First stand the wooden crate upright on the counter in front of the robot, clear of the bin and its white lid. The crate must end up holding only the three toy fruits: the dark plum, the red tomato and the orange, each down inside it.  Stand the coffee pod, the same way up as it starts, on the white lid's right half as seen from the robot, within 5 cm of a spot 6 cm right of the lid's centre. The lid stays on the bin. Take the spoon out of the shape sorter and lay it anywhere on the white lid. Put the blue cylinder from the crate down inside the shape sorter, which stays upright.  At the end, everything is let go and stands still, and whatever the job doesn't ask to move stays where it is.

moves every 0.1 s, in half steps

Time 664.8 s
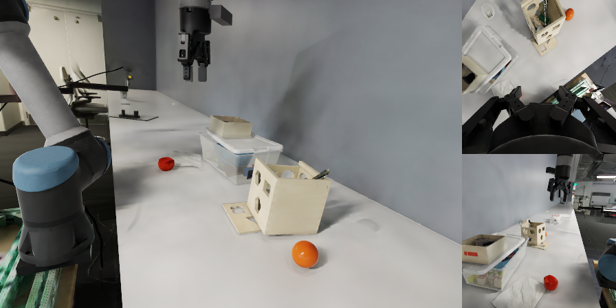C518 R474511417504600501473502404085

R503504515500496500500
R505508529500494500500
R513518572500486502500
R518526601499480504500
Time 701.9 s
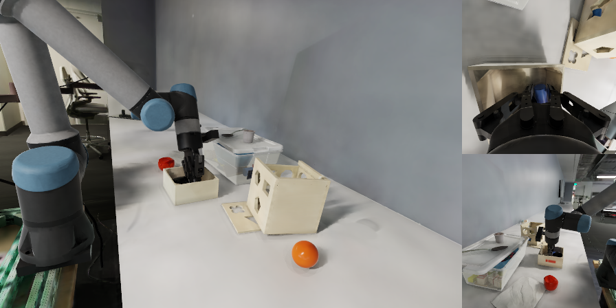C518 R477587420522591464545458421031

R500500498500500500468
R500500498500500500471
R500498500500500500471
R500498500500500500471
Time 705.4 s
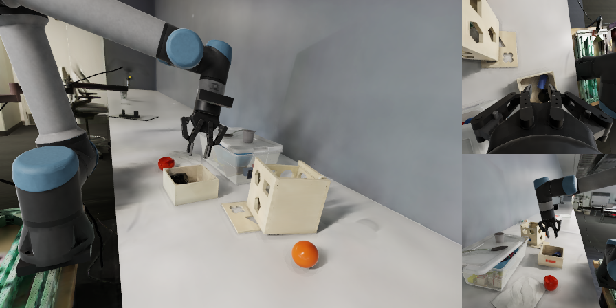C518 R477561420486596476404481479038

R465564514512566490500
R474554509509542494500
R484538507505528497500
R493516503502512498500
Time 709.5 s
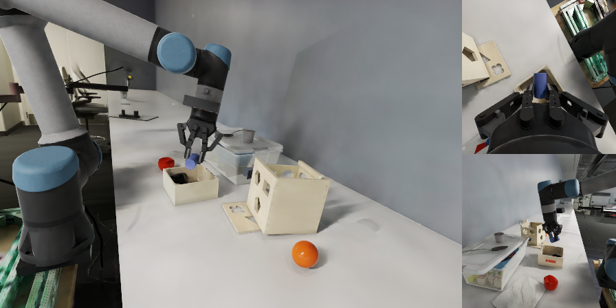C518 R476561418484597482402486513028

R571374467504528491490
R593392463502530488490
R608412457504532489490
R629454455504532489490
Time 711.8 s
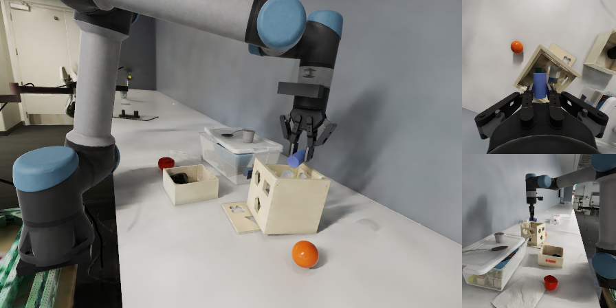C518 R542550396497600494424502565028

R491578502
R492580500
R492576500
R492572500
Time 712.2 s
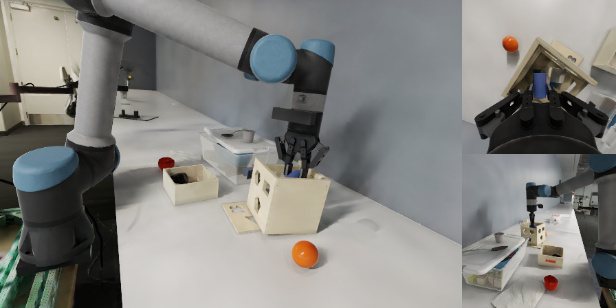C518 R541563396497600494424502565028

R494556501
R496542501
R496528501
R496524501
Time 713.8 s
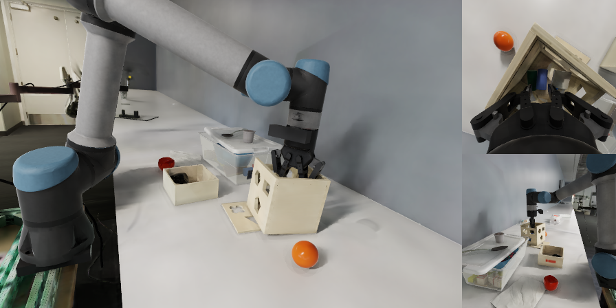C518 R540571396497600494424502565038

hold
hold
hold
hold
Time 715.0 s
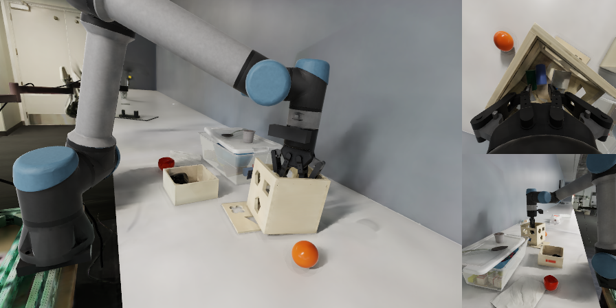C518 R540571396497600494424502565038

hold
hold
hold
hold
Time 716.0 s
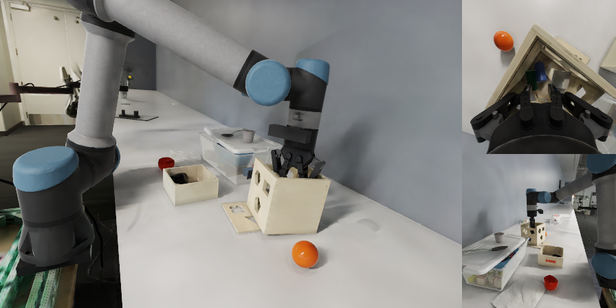C518 R540571396497600494424502565038

R502470500
R506426501
R508394501
R510382478500494498500
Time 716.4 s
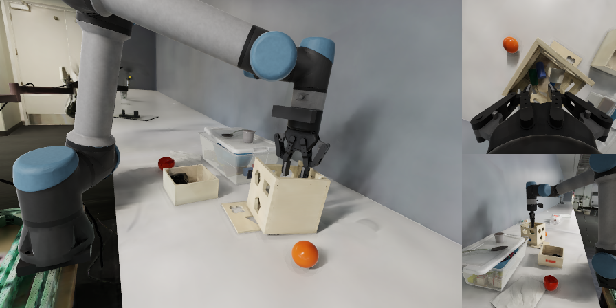C518 R541558395497600494423502564038

R507392452502490498500
R502436403504478499540
R498472371506472499540
R496510351507466497539
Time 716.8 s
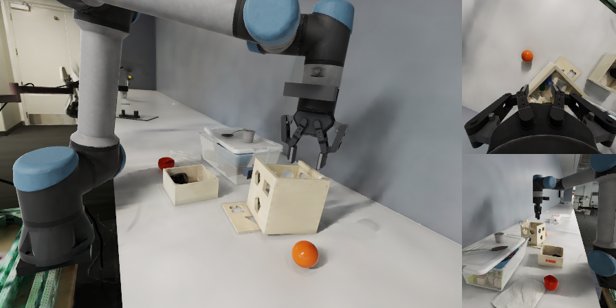C518 R541548378499600497415501553058

R495520353507464497526
R496558379504472499514
R496588404504480499500
R497604449502492500500
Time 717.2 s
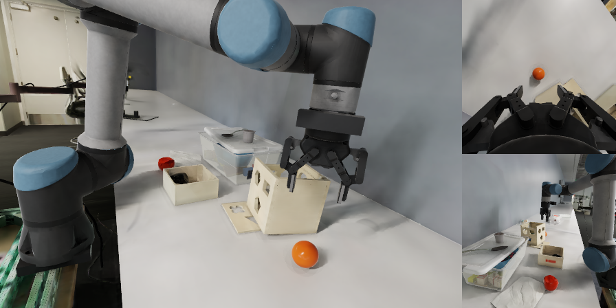C518 R540558357500600499408501538078

R499596473
R501570496
R500548498
R500522500
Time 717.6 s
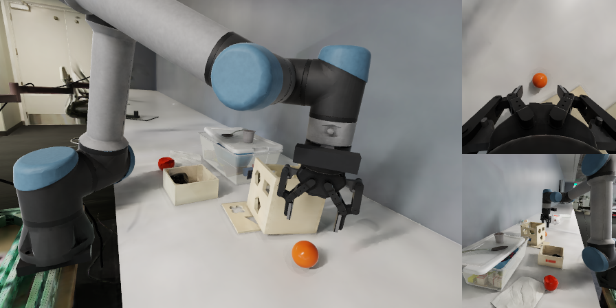C518 R540569355500600500407501538078

R500512500
R498506500
R498506500
R500504500
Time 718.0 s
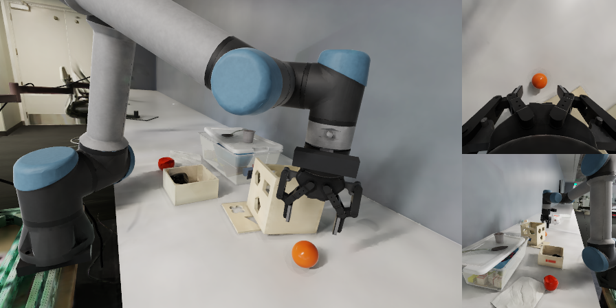C518 R540570355500600500407500538078

hold
hold
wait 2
R500510500
R500522500
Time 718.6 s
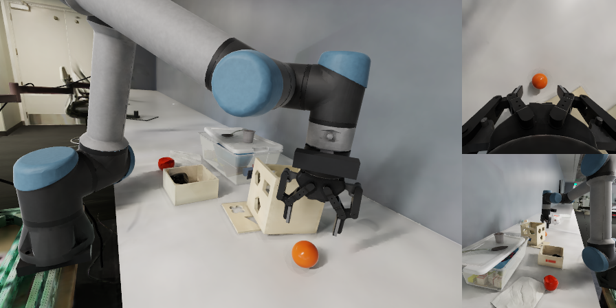C518 R540572355500600500407500538078

R500546500500500500494
R500564502500500500494
R500572502500500500494
R500568502
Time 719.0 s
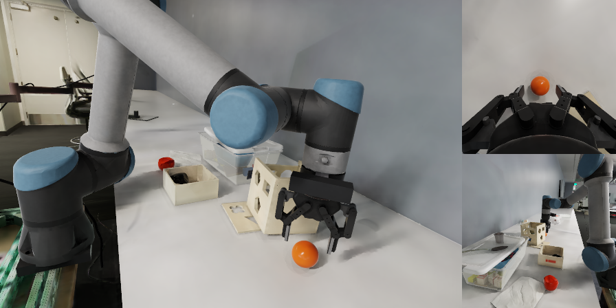C518 R540582355500600500407500538072

R500548502
R498534502
R498516502500500500460
R498508502502500500460
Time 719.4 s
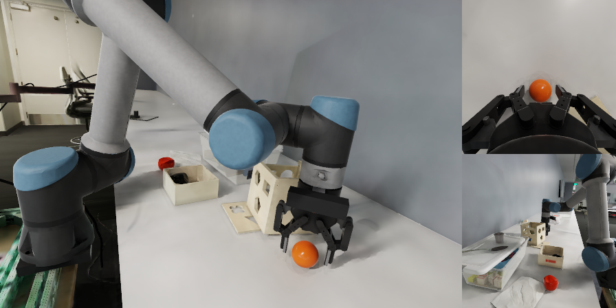C518 R540588355500600500407500538063

R500502502502500500460
R500502500500500500460
R500502500500500500460
R500502500500500500460
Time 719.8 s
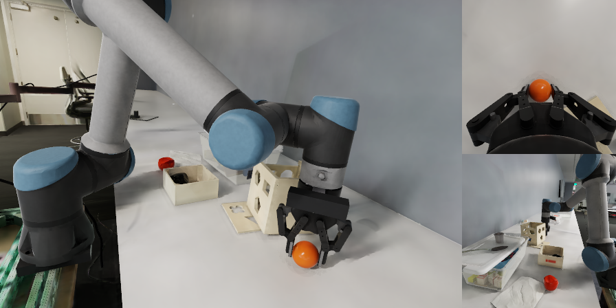C518 R540588355500600500407500538047

R498502502500500500460
hold
hold
hold
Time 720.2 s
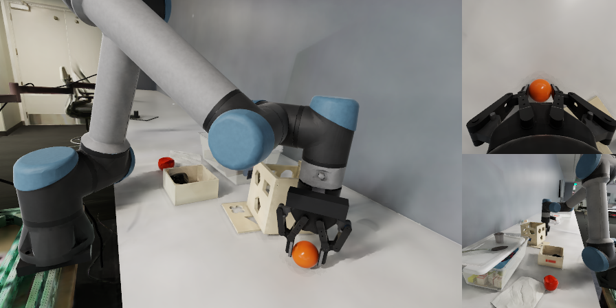C518 R540588355501600500407501538047

hold
R492490500
R486478501
R464446499
R448422496
R428416495502518498490
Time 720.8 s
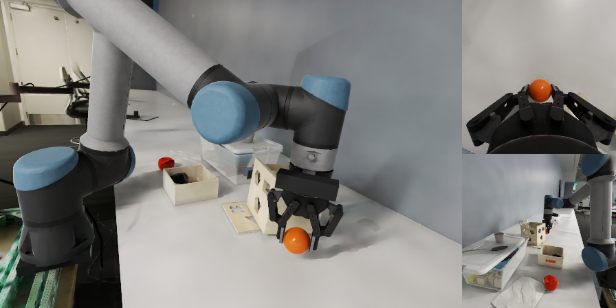C518 R533578355500600500408500539047

R421428495503536496490
R411448495505560493490
R409458497504570491490
R406472511506578491490
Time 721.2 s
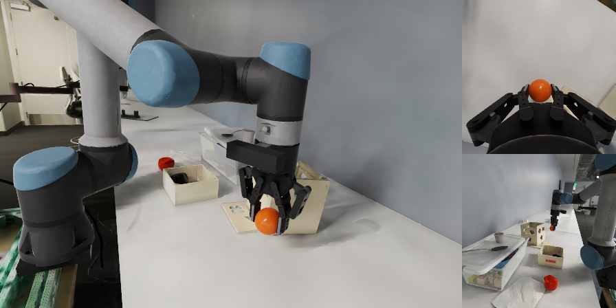C518 R517569355504600502428502569047

R408476525506576491490
R412482559506576491490
R413486581504574491490
R426490610504568491490
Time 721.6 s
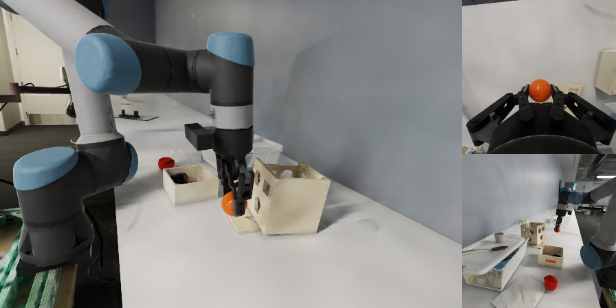C518 R501566366510599502468501595047

R434494622504564491490
R443498632506558491490
R443500632503558493490
R445500630503556493490
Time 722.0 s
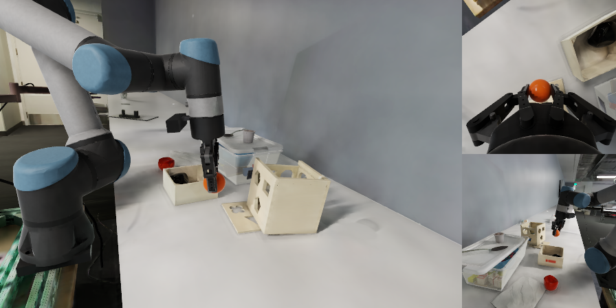C518 R490566390515599500505499600047

R445498632503558493490
R446498626505554493490
R446498624503554493490
R456500602503544494490
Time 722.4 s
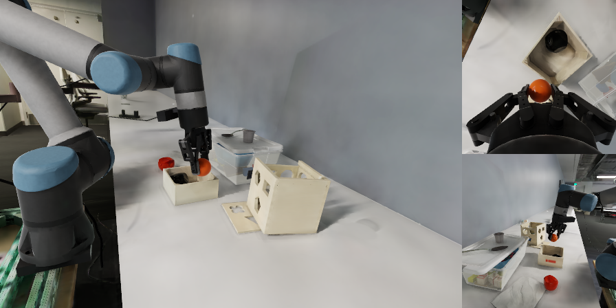C518 R480567413518598496539496592047

R463500587503538494490
R477500555503524496490
R485498538501516496490
R497496514500506498490
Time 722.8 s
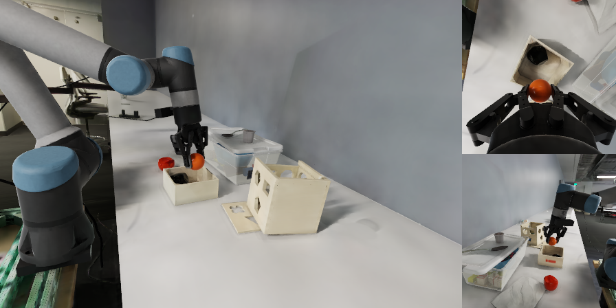C518 R475567423519598495553494585047

R501496506
R504494501
R504496501
R504496501
R502496500
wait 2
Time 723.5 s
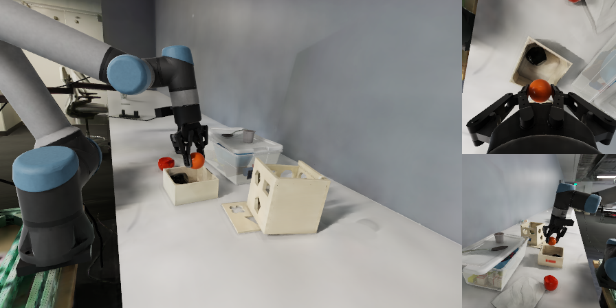C518 R475567423520598495553494585047

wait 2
R497506495495502507490
R493514493489502516490
R487530485477506534490
R480540478471508545490
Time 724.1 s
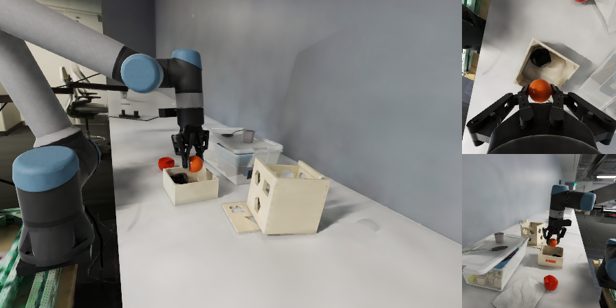C518 R474570421506599486555509583047

R481550480472508541490
R487554485480504531490
R493558493488502520490
R495560493491502517490
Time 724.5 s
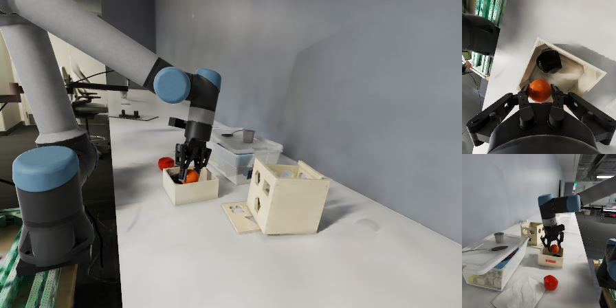C518 R471580419486596474553529579047

R497546495495502507490
R496534497
R496516499
R496510499
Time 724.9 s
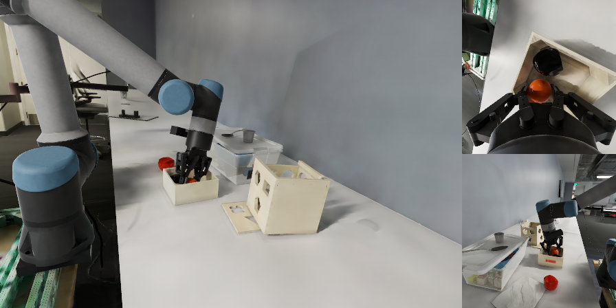C518 R471585418485595472553532578047

R496504499500500502514
R496504497500500502509
R498502498500500502509
R498500500500500500506
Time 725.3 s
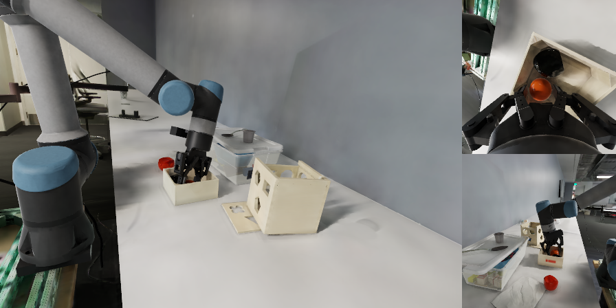C518 R471586418484595472553532578057

hold
hold
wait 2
R502486502502500498500
R502472502505500497500
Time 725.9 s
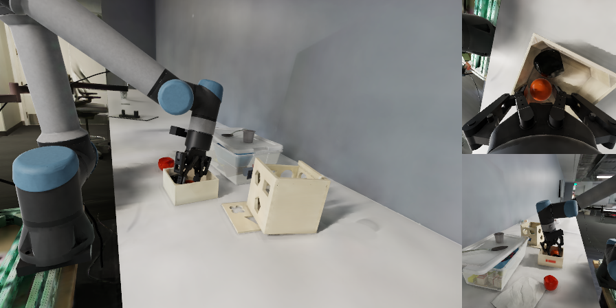C518 R471584418484595473553531579057

R502434509514500492500
R502404513518500489500
R484402544525486488500
R464422571524472490500
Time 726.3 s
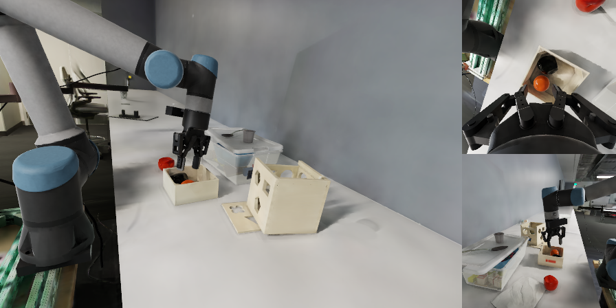C518 R469570423491598483551519584057

R442464603520454494523
R431490615515448497523
R424510624513444498523
R422512624513444498510
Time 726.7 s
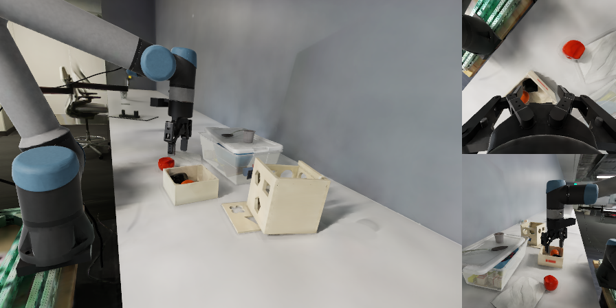C518 R457568444497600492522509597080

R424514620513446498500
R427514615511446498500
R439512596510456500500
R448508580508462500500
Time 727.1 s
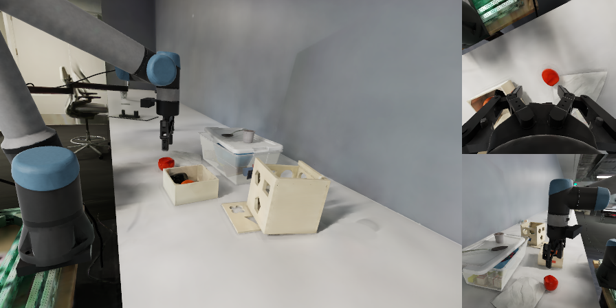C518 R445570463500600498491502600080

R468504553506476501500
R479502537504484499500
R493500517502494500500
R496500509
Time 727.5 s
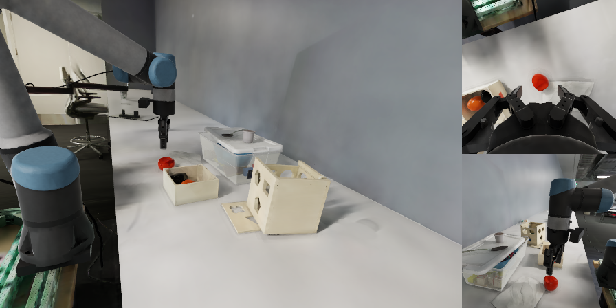C518 R441571469500600500481500598080

hold
hold
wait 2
R502510502
R504524503
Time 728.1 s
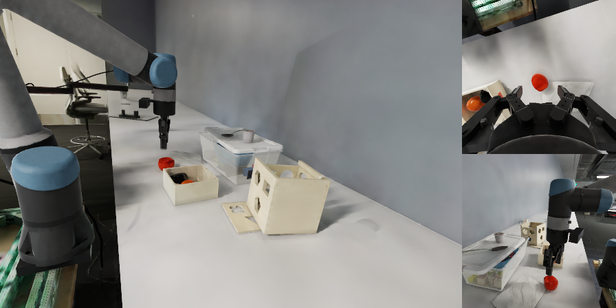C518 R441572469499600500481500598080

R506550503500500498492
R506568501500500498492
R504576499500500500492
R500572498
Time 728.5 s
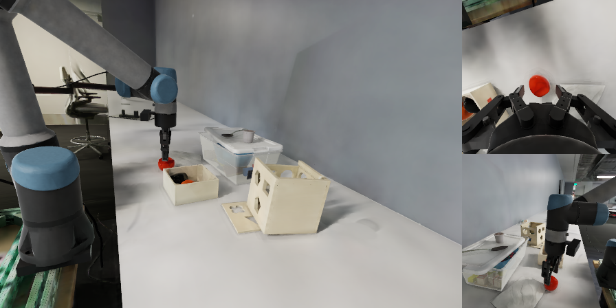C518 R442583470500600500481500598072

R498554498
R498536498
R499516496500500500460
R499508496500500500460
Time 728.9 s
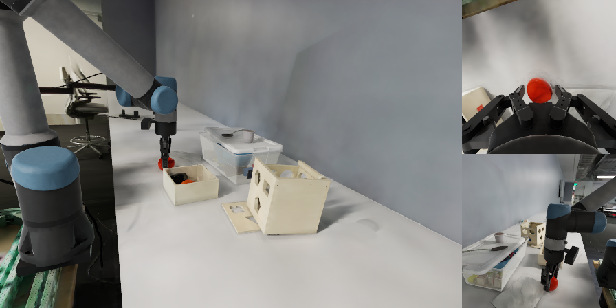C518 R442589470500600500481500598063

R498504498498500500460
R498504498498500500460
R498504498500500500460
R500502498500500500460
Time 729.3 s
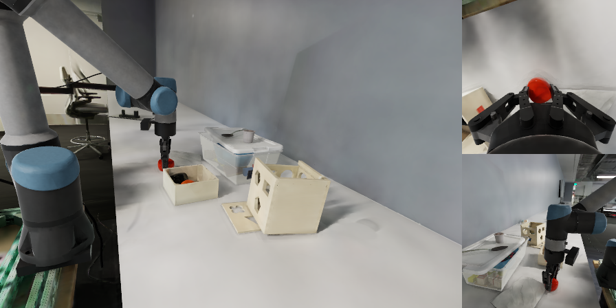C518 R442589470500600500481500598044

R500500500500500500460
hold
hold
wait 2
R503486496
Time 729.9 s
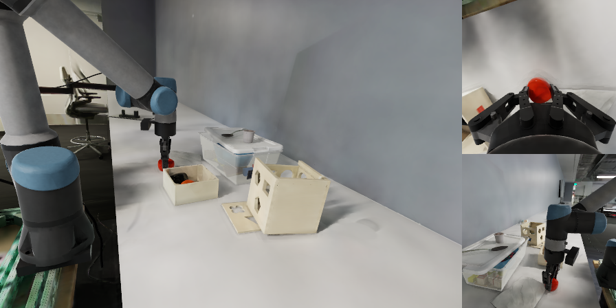C518 R442589469500600500481500598044

R505470495
R513428486
R520398481
R545388454502490500490
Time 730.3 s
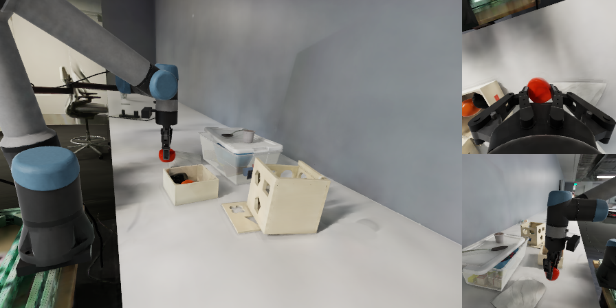C518 R444576466500600500480500598044

R566400433502480500490
R589440405504466501490
R599470399504460499490
R602498391504456501490
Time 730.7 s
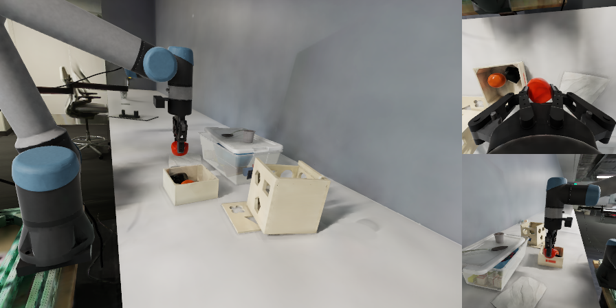C518 R460566450499600501460498592044

R597500396504458501490
R580502409504464501490
R567502425504470501490
R544502451502480500490
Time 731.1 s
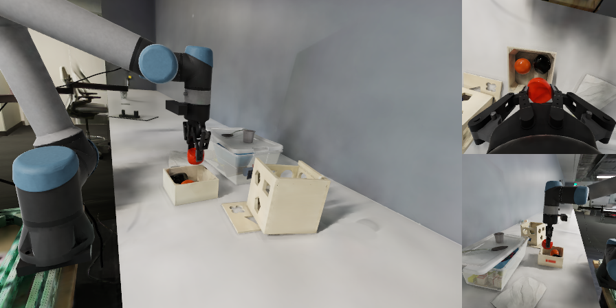C518 R474567434498600503441496581044

R531502467502488500490
R513500486
R507498495
hold
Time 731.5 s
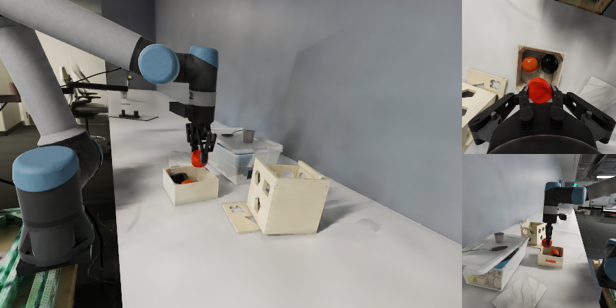C518 R477567431498600504438496579044

hold
R500514500
R498530502504500503490
R498554502506500503490
R497566504507500503490
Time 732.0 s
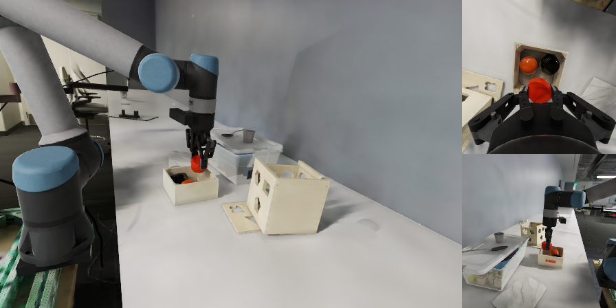C518 R477573431497600506439493579044

R498572502506500503490
R498570502506500503490
R500554500
R500542500
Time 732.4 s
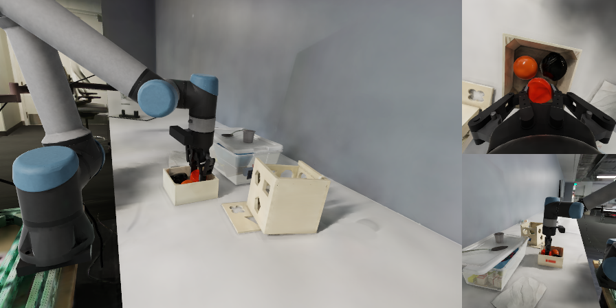C518 R476584432496600509439490578044

R500520500
R498510500
R498502500500500500514
R498500500500500500510
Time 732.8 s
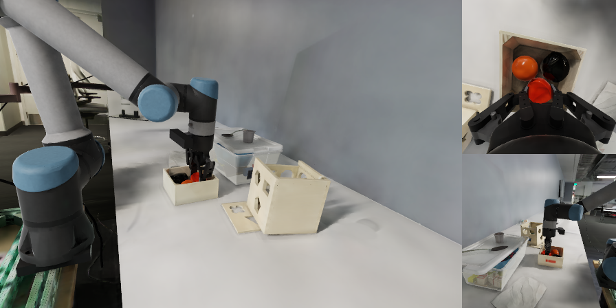C518 R476586432496600509439490578046

R498500500500500500510
R500500500500500500505
hold
hold
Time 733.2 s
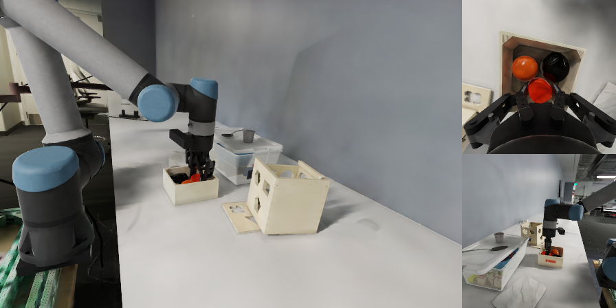C518 R476586432496600509439490578053

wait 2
R500482498500500500505
R500466498500500500505
R503426496498500500532
R503398496496500497527
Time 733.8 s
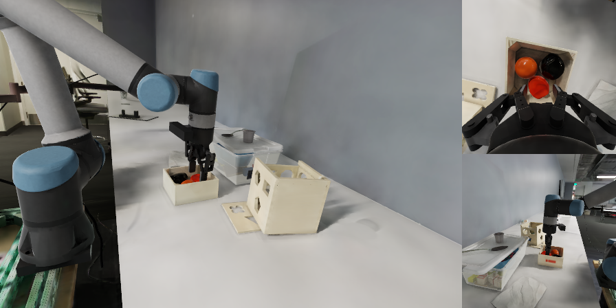C518 R476578431496600508439491578065

R504384499493500497526
R502394502489500494513
R501426504491498496500
R500448502493498495500
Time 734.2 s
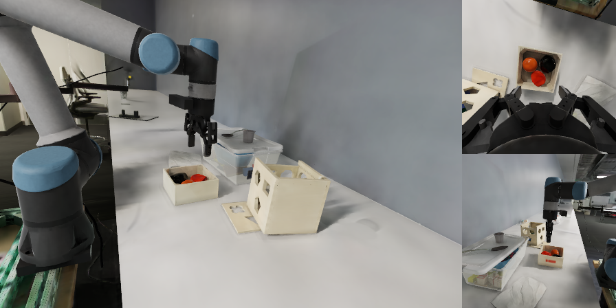C518 R476561431498600503438496578085

R502476500
R502488500
hold
hold
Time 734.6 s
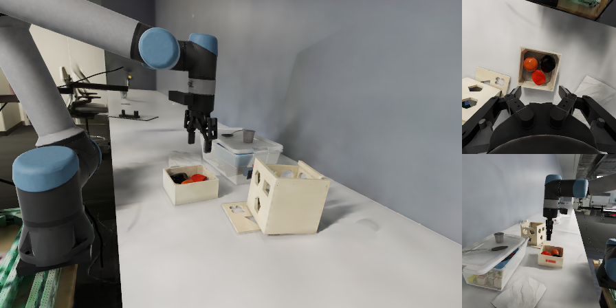C518 R476559431499600502438498578085

hold
hold
hold
hold
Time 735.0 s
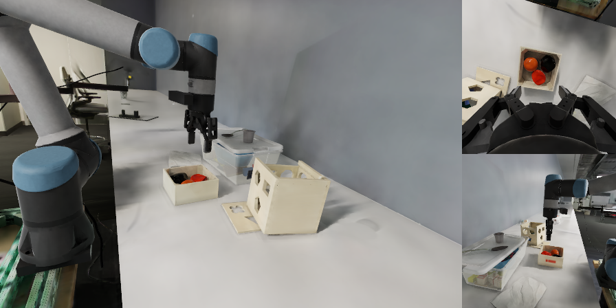C518 R476559431499600502438498578085

hold
hold
hold
hold
